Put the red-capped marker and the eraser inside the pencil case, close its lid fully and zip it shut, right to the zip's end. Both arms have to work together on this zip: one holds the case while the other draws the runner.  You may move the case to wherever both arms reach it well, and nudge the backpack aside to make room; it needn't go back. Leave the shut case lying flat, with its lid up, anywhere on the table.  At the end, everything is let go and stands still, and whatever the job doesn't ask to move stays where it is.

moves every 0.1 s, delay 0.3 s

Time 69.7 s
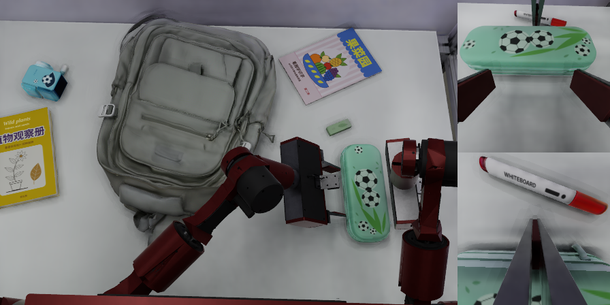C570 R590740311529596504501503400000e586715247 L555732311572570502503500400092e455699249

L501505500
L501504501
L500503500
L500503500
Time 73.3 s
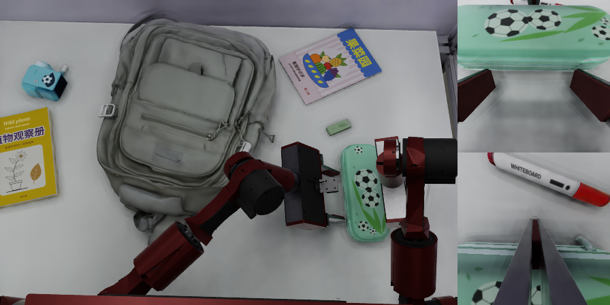C570 R587740312534594504503503400000e584715248 L556739311572570502502500400092e454699250

R496500500
hold
R498500499
R498500499
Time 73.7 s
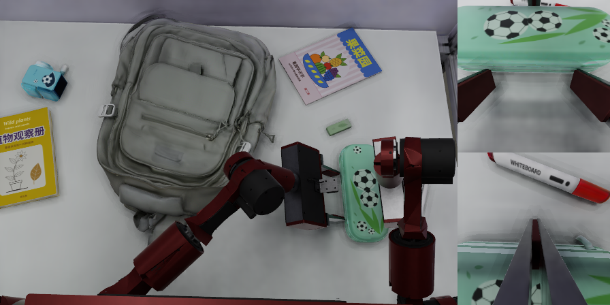C570 R586740311534594504503503400000e583714248 L556739311572570502502500400092e454699250

R497500499
R497500499
R500500500
R500500500
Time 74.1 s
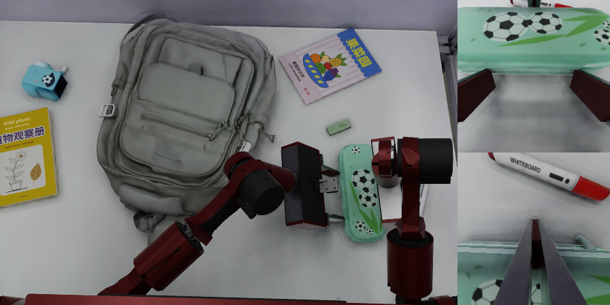C570 R585740311534594504503504400000e583714248 L556739311572570501502500400092e454699250

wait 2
R498500499
R496500499500501500500
R496495499
R497490500501500500500
R496490500502499504500
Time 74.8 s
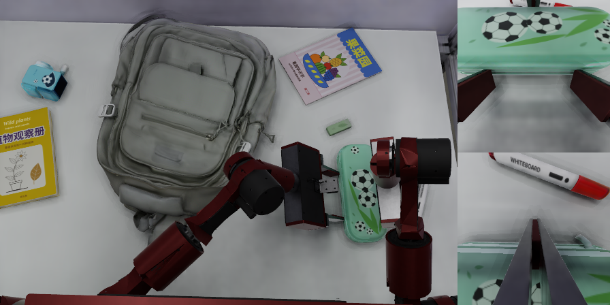C570 R585739311535594504502504400000e582714248 L556739311571570501502500400092e453699250

R495492500503499508500
R495494500503499513500
R496495499503499517500
R496495499503500518500
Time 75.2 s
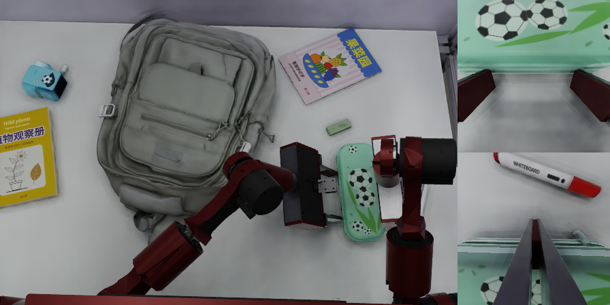C570 R583736311529595507502507400000e582714248 L556740311571570502502500400092e453700250

R495494500502500518500
R495494500502500518500
R495495500503500518500
R494495500503500517500
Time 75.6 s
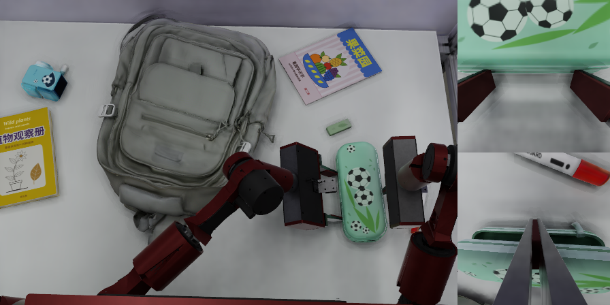C570 R581733311507599512501512401000e581714246 L556740311571570502502500400092e453700250

R494495499502501517500
R494495499501501513500 L497496500
R495495500501500508500 L492491499
R496495500502500507500 L490490500
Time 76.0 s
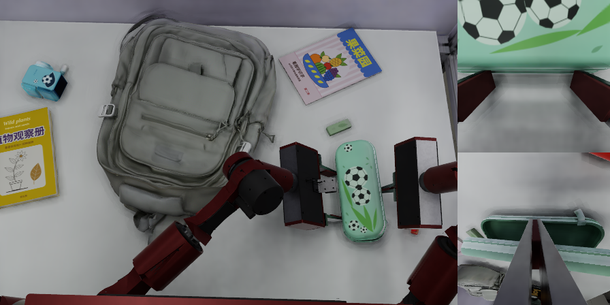C570 R579731312480597516497516401000e580714245 L556740311571570502503500400092e453700250

R497497500501500505500 L492493500
R497497500 L493493499
R497497500 L492491499
R497497500501501500500 L491490499
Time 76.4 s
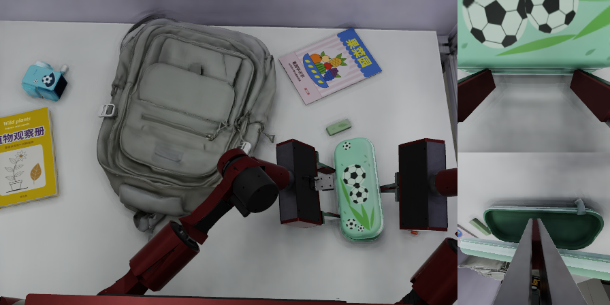C570 R576729311468593518495517402000e578713244 L553736311572570502502500400092e453700249

R497496500 L491490499
R497496500 L491490499
R498497500 L493493499
R497497500501500500500 L493493498
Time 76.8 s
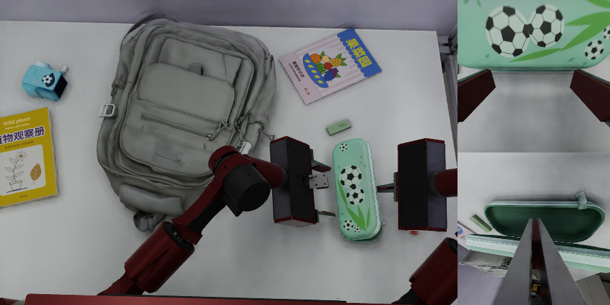C570 R575728311466592519494518402000e577713245 L550732311572570502502500400092e452701249

R495496500 L493490498500501501500
R494495500501500500500 L493489498
R496496500 L494492498
R494495500502501499500 L497497499
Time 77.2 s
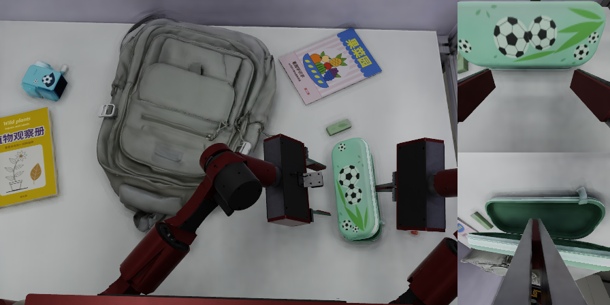C570 R574726311466592520494519402000e576713245 L546728310571570501502500400092e451701248

R490493500502501497500
R492495500
R493496500502500495500
R490495500502501491500
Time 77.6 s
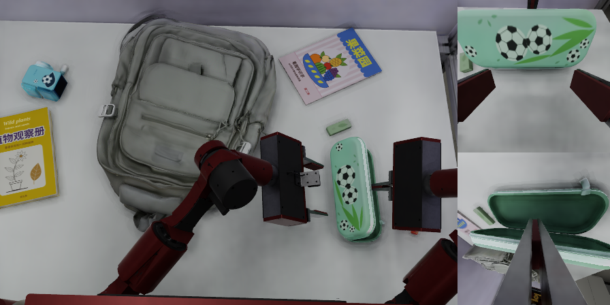C570 R570724311468592522494521402000e573712245 L545725310571570501501500400092e451701248

R490495500502500492500
R491496500502500491500
R489496500502500490500
R490497500502500492500
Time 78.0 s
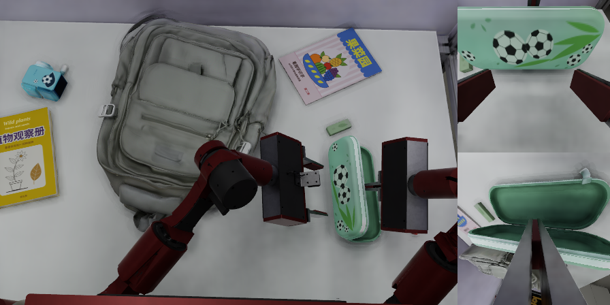C570 R567722311477594524495523403000e571712245 L545725310571570501501500400092e451701248

R491498500502500494500
R490499500501500495500
R490499500501500495500
R493499500501500497500
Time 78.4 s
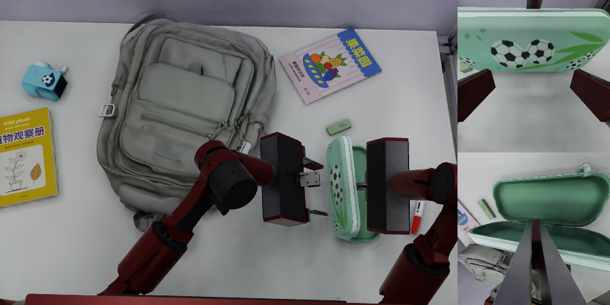C570 R563721311489596526498526403000e569712244 L545725310571570501501500400092e451701248

R501497500501500497528
R506496501502499496528
R506496501503499496509
R505496500503499496500
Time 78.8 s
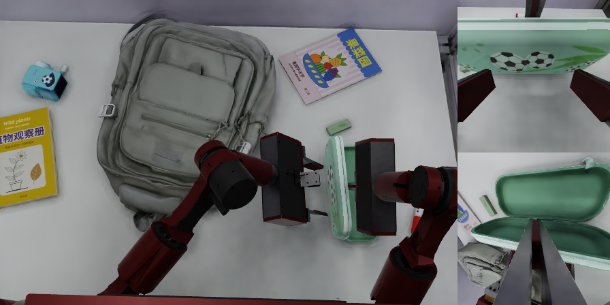C570 R560720311495596528500528404009e567712244 L545725310571570501501500400092e451701248

R505496500502499497500
R505496501502499497500
R503497501502499497500
R503498500501499498527
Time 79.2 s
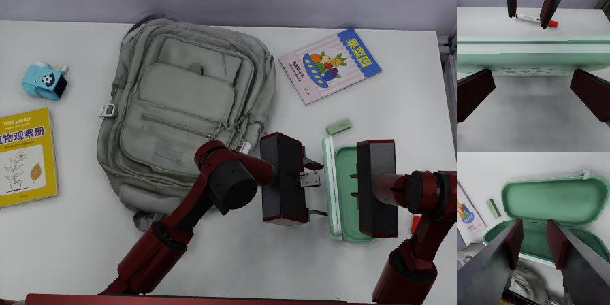C570 R562718311500595531503531405028e569712244 L545725310571570501501500400092e451701248

R503498500501499498527
R503498500501500498506
R503498500501500498500
R503498501501499498500
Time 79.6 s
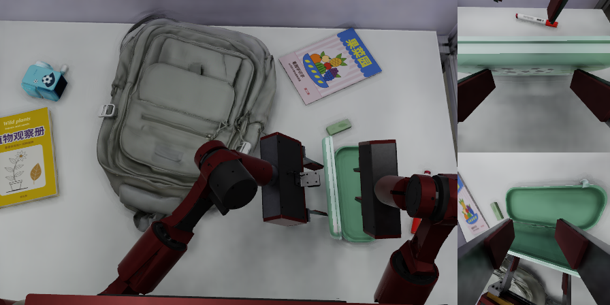C570 R563717311503594533505533406052e570713245 L545725310571570501501500400092e451701248

R503498501501499498500
R503498500502500498500
R502498500
R502498500501499498500
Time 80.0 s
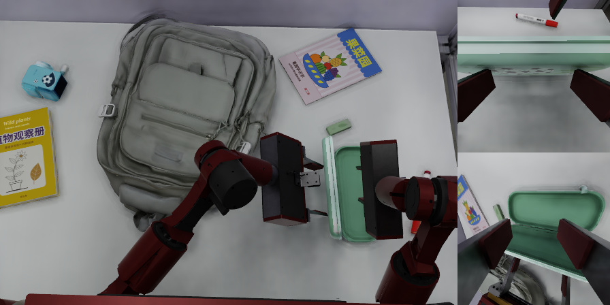C570 R565716312506594535507534406055e572713245 L545725310571570501501500400092e451701248

R503498500
R503498500501499498500
R503498501
R502498501501500498500
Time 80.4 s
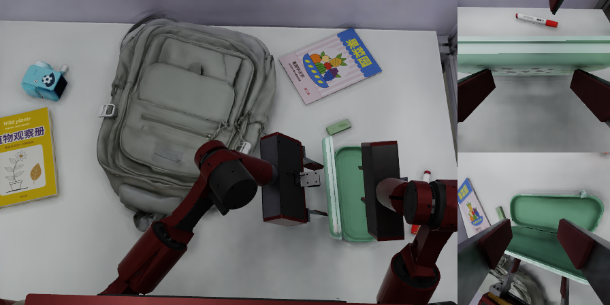C570 R565715312508593536508536407055e572713245 L545725310571570501501500400092e451701248

R501498500
hold
hold
hold
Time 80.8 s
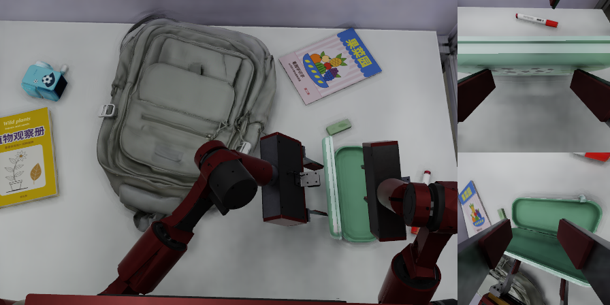C570 R566714312510592537510536407055e573713246 L545725310571570501501500400092e451701248

hold
R501501500e501500498
R504502500499497499500e502501498
R506503500498494497500e503501499
R509505501497492496500e504501500
R513507501496490495500e505501499
R515508501496488495500e506501499
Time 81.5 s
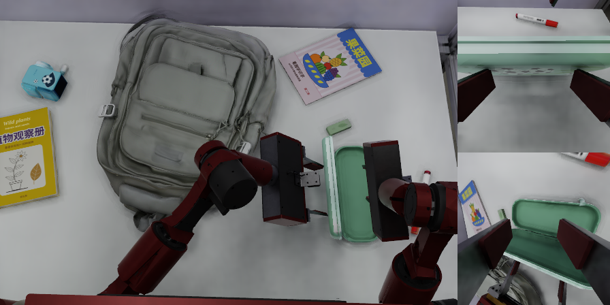C570 R568715312511592537515536408055e574713246 L545725310571570501501500400092e451701248

R517508500495486495500e507501500
R519509500494484494500e508501501
R520510500493483494500e508501501
R522510499493483494500e508501500
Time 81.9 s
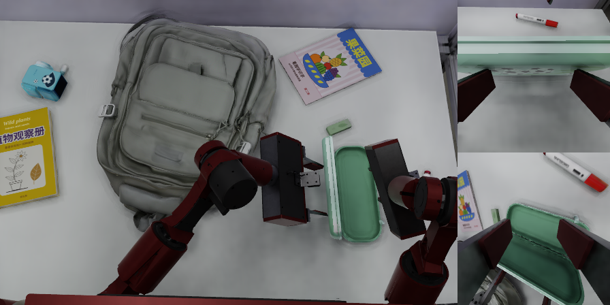C570 R574718312511594533535527410055e576714246 L545725310571570501501500400092e451701248

R522510499494483494500e509501499
R521510498494482495500e509501499
R523510498493481495500e509501500
R522509498493482495500e509501501
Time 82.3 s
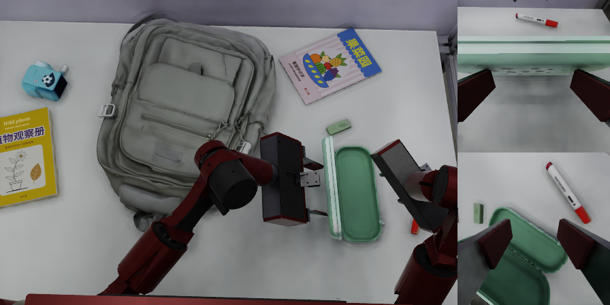C570 R582721312512595527557516419055e579714246 L545725310571570501501500400092e451701248

R521508497494483496500e509501500
R519507497495484497500e508501499
R518507497495485498500e508501499
R516507497495487498500e507500500
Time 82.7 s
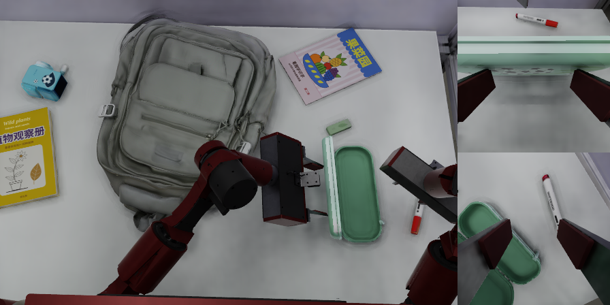C570 R592726310512597520581502441055e584714246 L545725310571570501501500400092e451701248

R514505498496489499500e506500499
R511504498497491499500e504500499
R508503498498494499500e503500498
R505502499499496500500e502500498
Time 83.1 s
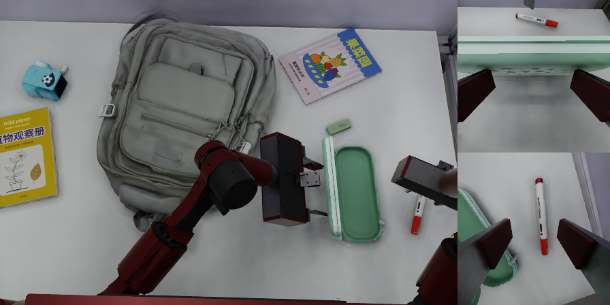C570 R598728309512598516590496457055e586714246 L545725310571570501501500400092e451701248

Re501500499
hold
hold
hold
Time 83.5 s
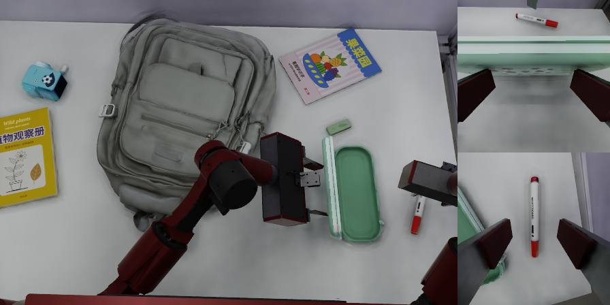C570 R601729308511598514594495465055e587715245 L545725310571570501501500400092e451701248

hold
R500506500500500500495
R501512501500500500495
R500513501500500500490
R500514500500500500490
R500512500500499500492
R500512500500500500494
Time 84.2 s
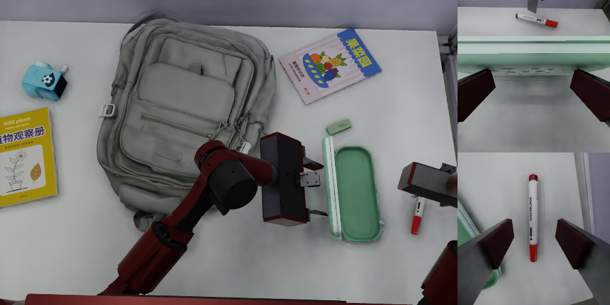C570 R602733309511598515594494465045e587715242 L545725310571570501501500400092e451701248

R500513500
R500510500
R500509500
R500509500
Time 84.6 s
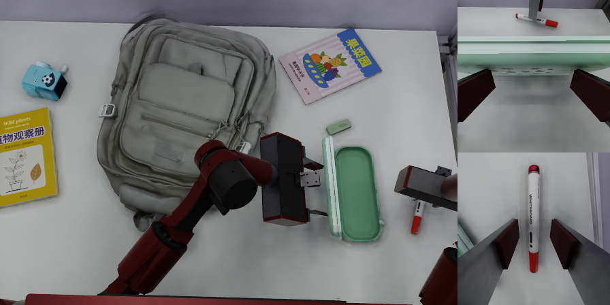C570 R602739309511598515594494466037e586716238 L545725310571570501501500400092e451701248

R500506499
R500502500500500500495
R500500500500500500495
R500500500500500500490
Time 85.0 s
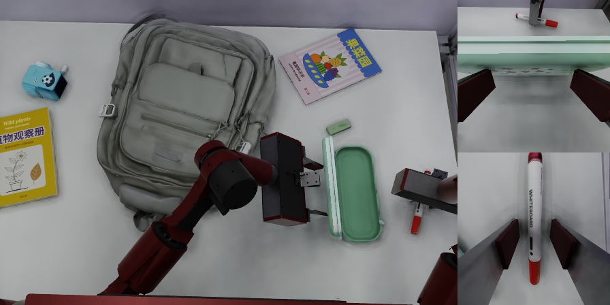C570 R602742309511598515594494466037e586716236 L545725310571570501501500400092e451701248

R500500500500500500490
R500500500500500500490
R500500500500500500490
R500500500500500500490
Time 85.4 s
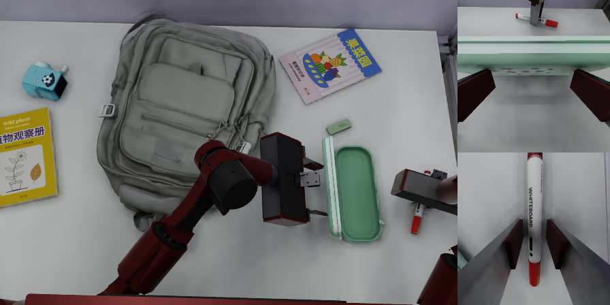C570 R602742309511598515594494466026e586716236 L545725310571570501501500400092e451701248

R500500500500500500492
R500500500500500500493
R500500500500500500495
R500500500500500500495
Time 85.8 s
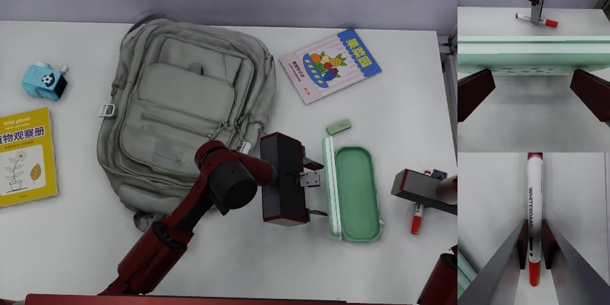C570 R602742309511598515594494466014e586716236 L545725310571570501501500400092e451701248

R500482500500500500505
R500464500
R500477501
R500494501
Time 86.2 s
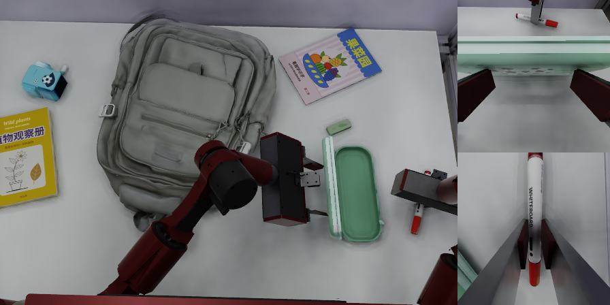C570 R601741309511598514594495466014e586716236 L545725310571570501501500400092e451701248

hold
hold
hold
hold
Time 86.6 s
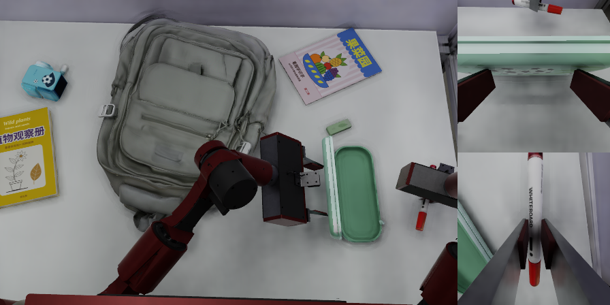C570 R601733309511598515594495466014e586715242 L545725310571570501501500400092e451701248

R491502501500497503500e497500498
R468505501501489510500e488499495
R444505500502481518500e479499492
R432501498503478523500e475497492
R438496497503481522500e477497493
R459495498503488514500e485498495
R484498499502496505500e494499497
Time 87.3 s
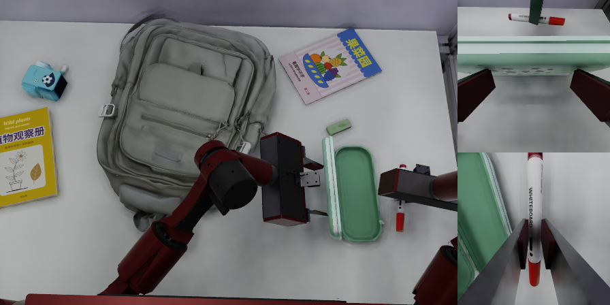C570 R581734309484597517598518490014e581715240 L545725310571570501501500400092e451701248

R498500500
hold
hold
hold
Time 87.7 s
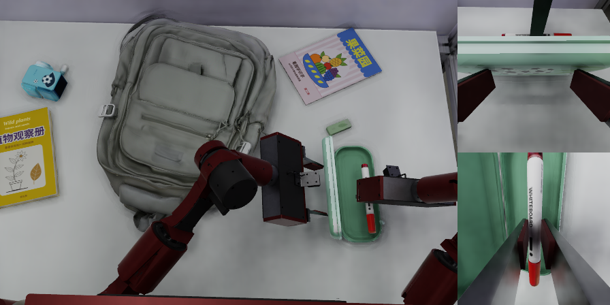C570 R570733309470594518595530501014e576714238 L545725310571570501501500400092e451701248

R498503500
R497507499
R495510499
R494512499
R495510500
R497508500
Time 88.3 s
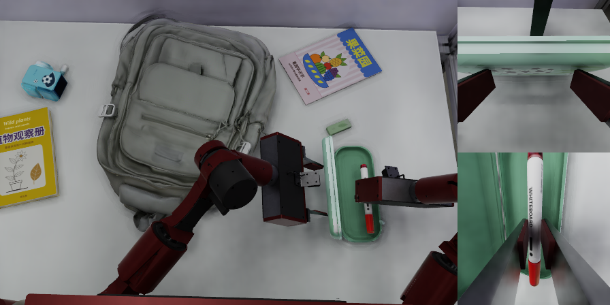C570 R570735309470594518595530500014e575714237 L545725310571570501501500400092e451701248

R497507500
R498504499499500500514
R499501499499500500514
hold
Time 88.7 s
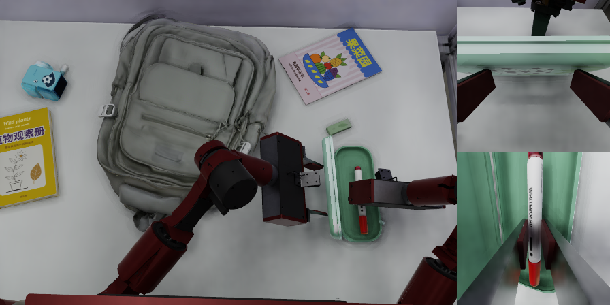C570 R568739309470594518595530500014e574714234 L545725310571570501501500400092e451701248

hold
hold
hold
hold
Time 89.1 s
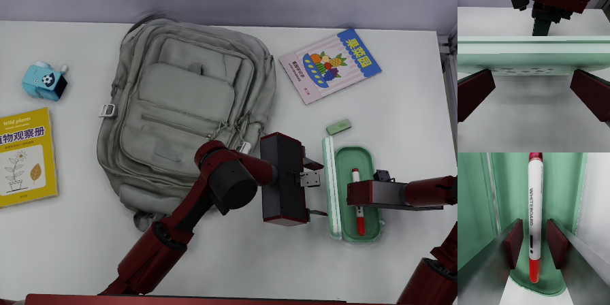C570 R567740309470594517595530500027e573714234 L545725310571570501501500400092e451701248

hold
R504489501
R507477502
R509478508498506496514
R508484513496510493514
R507486515496510493513
R507487516496511492510
R506489514496510493506
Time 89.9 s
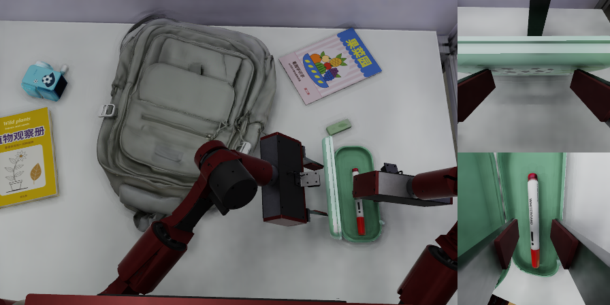C570 R571732311476596516596525492041e574713243 L545725310571570501501500400092e451701248

R505491512497508494500
R503495507498505497500
R500498502
hold
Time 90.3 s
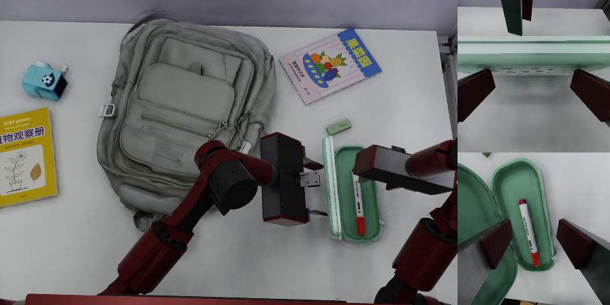C570 R574727317488599513596514476055e574711253 L545725310571570501501500400092e451701248

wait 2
R500501503500502500500e499499501
R498502510498507500500e495497507
R495503520497514501500e489492515
R493504529496520502500e484488521
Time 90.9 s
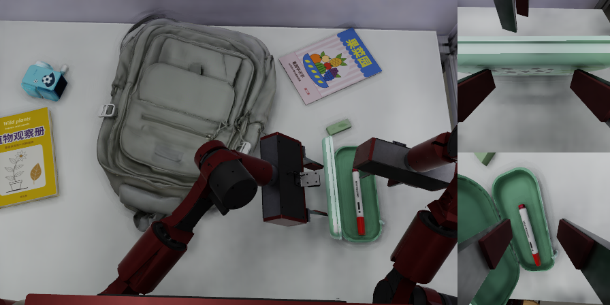C570 R574727318489599512596514474055e573710256 L545725310571570501501500400092e451701248

R490504533495523501500e482485525
R487504535494525500500e480481527
R484503536494525499500e478479528
R481501535495523498500e478477527
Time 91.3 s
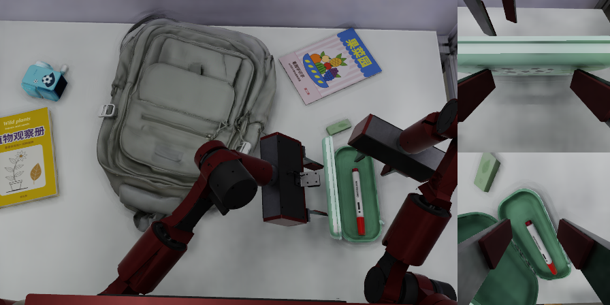C570 R572729327490599509586513451055e568706262 L545725310571570501501500400092e451701248

R480500531495521497500e479477524
R481499526496518496500e481478521
R483498522498514496500e483480517
R487498516499510497500e488485512
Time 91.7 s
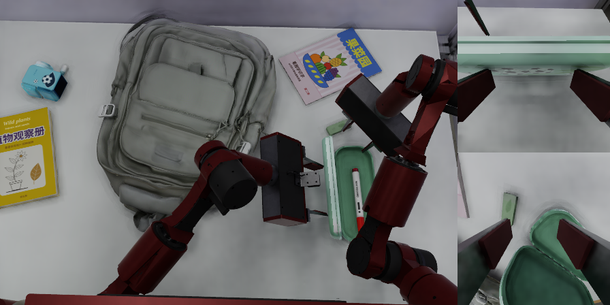C570 R566730342495600503561506421055e560697273 L545725310571570501501500400092e451701248

R492498509499506498500e493491507
R497499503e498496503
hold
hold
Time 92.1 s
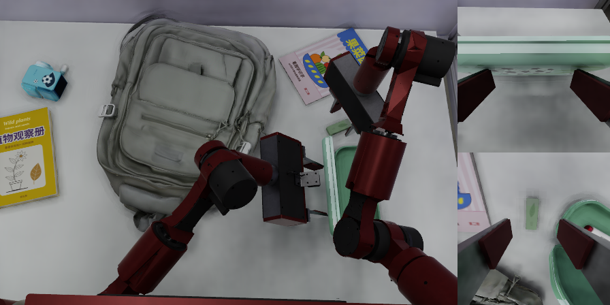C570 R560730351500600500545500410055e554690280 L545725310571570501501500400092e451701248

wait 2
R501505501500501500495
R503511502500502500495
R503508501
R503508500500502500492
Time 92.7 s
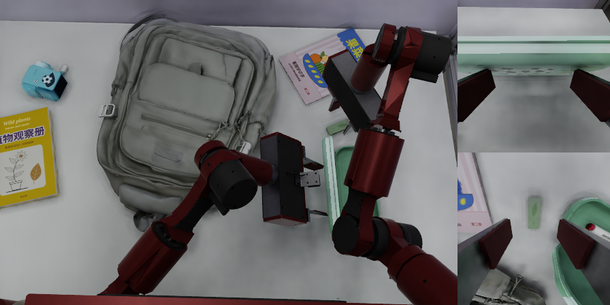C570 R560730351501600500543500410053e553690280 L545725310571570501501500400092e451701248

R503512501500502500495
R503512501500502500500
R502512500
R501513500
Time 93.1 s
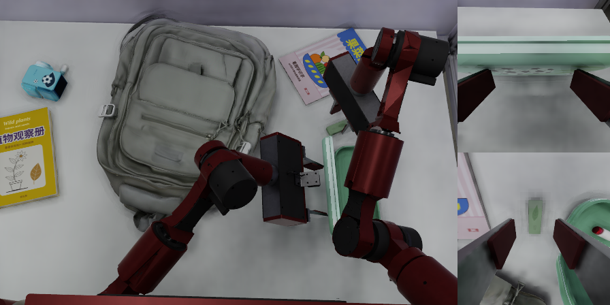C570 R560734352501600500541500409045e554690279 L545725310571570501501500400092e451701248

R501510500
R500509500
R500511500
R500507499500500500495
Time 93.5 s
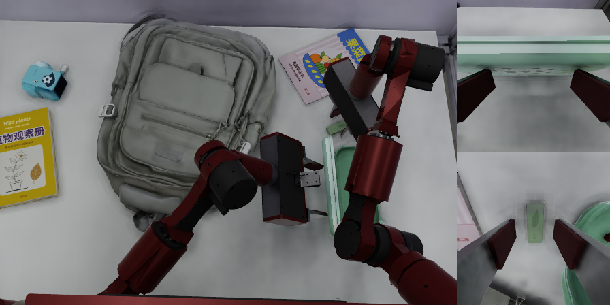C570 R561739352501600500540500408045e554692278 L545725310571570501501500400092e451701248

R500502499500500500495
R500500500500500500490
R500500500500500500490
R500500500500500500490
